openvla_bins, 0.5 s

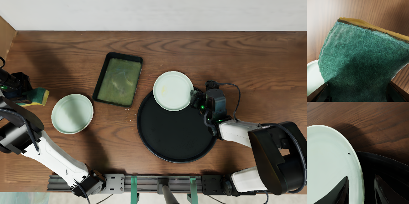R 187 -39 801, -22 -51 83, 90 23 37, 27. L -494 -25 709, 2 37 93, -20 -91 37, 53. Camera 789, 0 -34 -94

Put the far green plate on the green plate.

125 131 138 128 128 128 74 128 128 128 128 128 128 112
